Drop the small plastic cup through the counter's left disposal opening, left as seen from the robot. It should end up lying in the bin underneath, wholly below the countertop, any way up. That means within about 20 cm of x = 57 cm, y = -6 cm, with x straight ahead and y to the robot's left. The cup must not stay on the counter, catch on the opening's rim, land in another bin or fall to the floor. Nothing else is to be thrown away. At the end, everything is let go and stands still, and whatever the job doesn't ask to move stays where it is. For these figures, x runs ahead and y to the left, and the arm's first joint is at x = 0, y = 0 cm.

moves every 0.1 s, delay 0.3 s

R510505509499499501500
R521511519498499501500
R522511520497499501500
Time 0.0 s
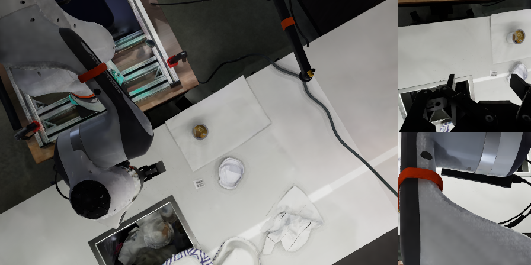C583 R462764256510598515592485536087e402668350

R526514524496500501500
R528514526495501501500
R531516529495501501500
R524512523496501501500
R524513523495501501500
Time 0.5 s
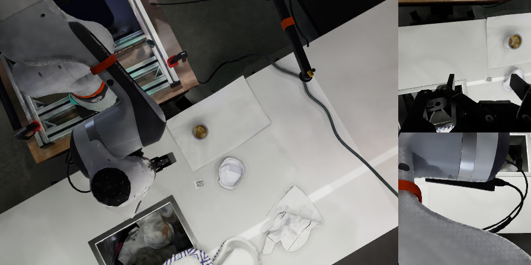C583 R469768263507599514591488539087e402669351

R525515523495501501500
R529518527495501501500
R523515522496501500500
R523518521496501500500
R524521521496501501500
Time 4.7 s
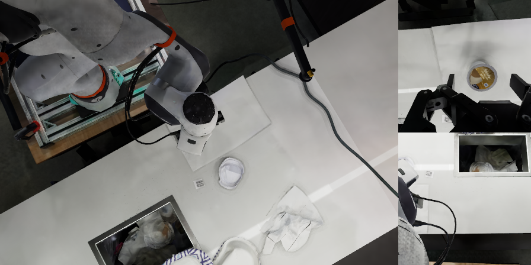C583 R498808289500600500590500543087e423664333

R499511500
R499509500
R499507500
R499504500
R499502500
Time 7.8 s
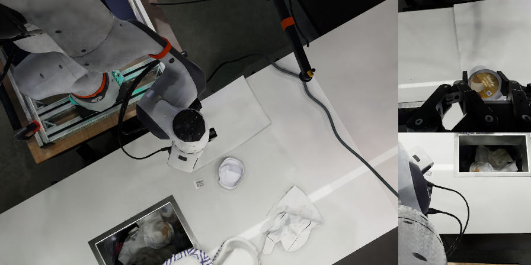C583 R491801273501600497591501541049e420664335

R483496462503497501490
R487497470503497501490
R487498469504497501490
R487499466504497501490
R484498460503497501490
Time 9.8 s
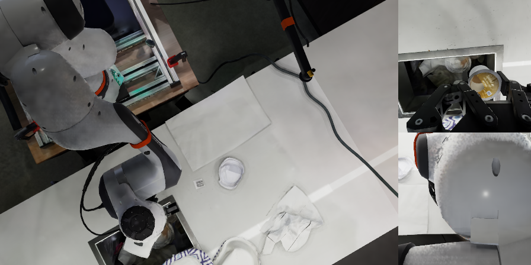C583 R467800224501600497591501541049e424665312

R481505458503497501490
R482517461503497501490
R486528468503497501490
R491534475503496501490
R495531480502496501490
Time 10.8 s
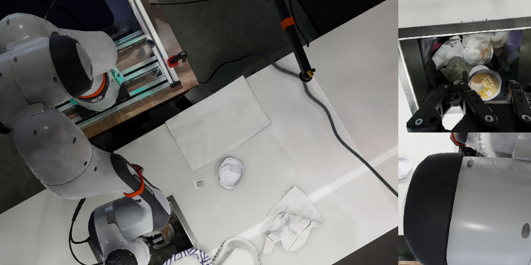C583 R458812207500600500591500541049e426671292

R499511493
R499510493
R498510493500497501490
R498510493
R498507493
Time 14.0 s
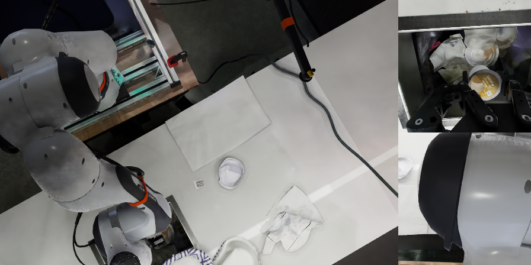C583 R458820204499600500590501543049e428675285

R500485500500500499530
R500469500500500499522
R500455500500500499514
R501444500500501499506
R501438501
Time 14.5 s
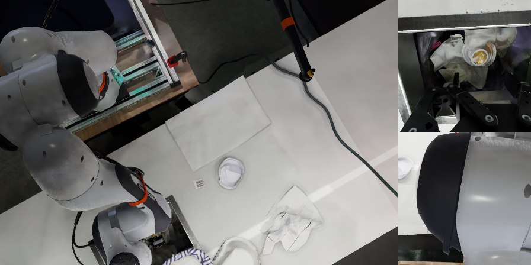C583 R457816204499600500590501544085e427673289

R502437502
R502438502
R502458502
R503477501
R503494501
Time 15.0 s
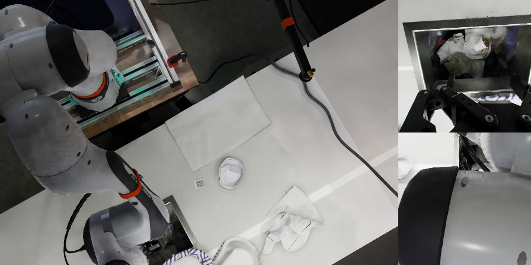C583 R457795204499600500590501543087e425668298

R503502501
R504504500
R504504500
R503504499
R503504499
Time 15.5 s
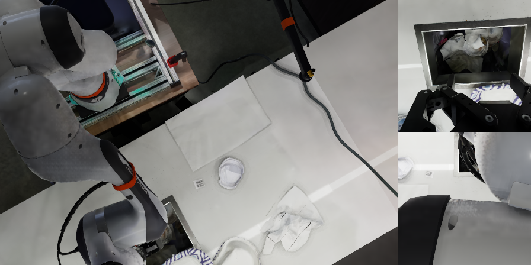C583 R457789205499600500590501543087e423666304

R502503498
R501501498
R500500497
R500499497
R501499497
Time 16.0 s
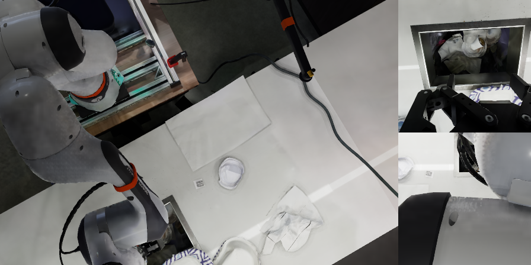C583 R457790205500600501590500543087e423666304

R501499497
R501499497
R501500498
hold
hold
hold
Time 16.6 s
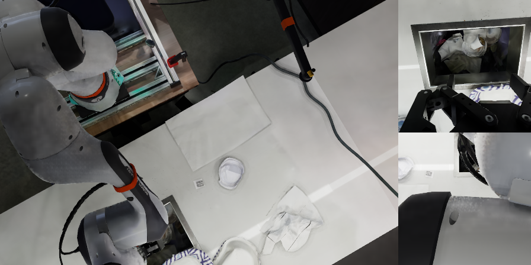C583 R457789205500600500590500543087e423666303

hold
hold
hold
hold
hold
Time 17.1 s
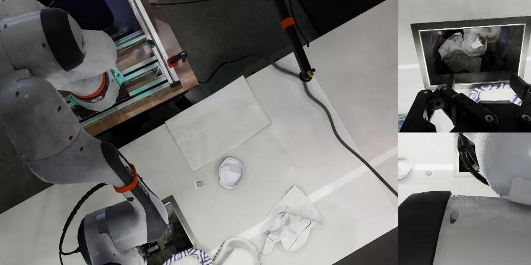C583 R457790204500600500590500543087e423666303

hold
hold
hold
hold
hold
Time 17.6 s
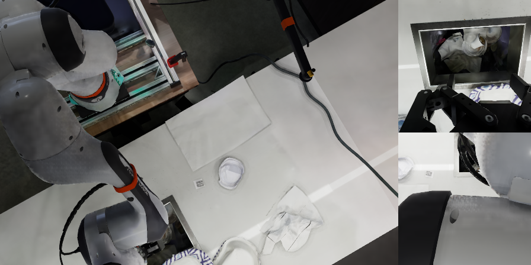C583 R457790204500600500590500543087e423666303

hold
hold
hold
hold
hold
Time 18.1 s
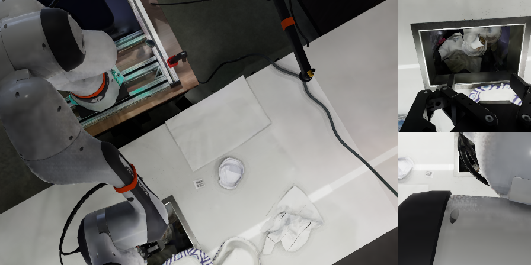C583 R457790204500600500590500543087e423666303

done
